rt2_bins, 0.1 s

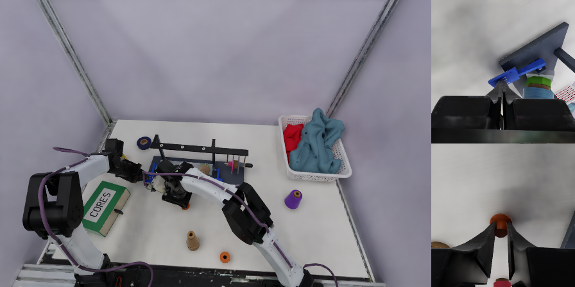R 282 89 21, 5 25 -97, 98 -20 0, 19. L 387 266 40, 36 -23 -90, 84 -35 42, 0. Camera -73 -54 849, 63 3 -77, 5 -100 0

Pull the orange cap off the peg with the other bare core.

0 128 128 127 128 129 128 145 128 128 128 128 128 128 255
